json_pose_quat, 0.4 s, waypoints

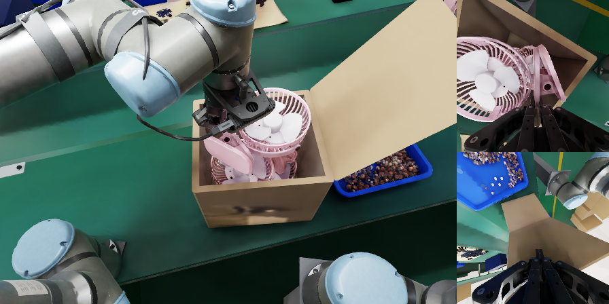R 374 -409 419, -35 75 -56, -91 -13 39, 1. L 276 -29 280, 12 9 -99, -62 78 0, 9. Camera -80 -115 761, 51 12 -85, 13 -99 -7
{"right": {"position": [0.374, -0.409, 0.419], "rotation": [0.151, -0.607, 0.641, 0.445], "gripper": 0.001}, "left": {"position": [0.276, -0.029, 0.280], "rotation": [0.071, -0.329, 0.941, 0.024], "gripper": 0.009}}

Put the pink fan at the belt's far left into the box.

{"right": {"gripper": 0.000}, "left": {"position": [0.276, -0.029, 0.223], "rotation": [0.069, -0.328, 0.942, 0.025], "gripper": 0.000}}
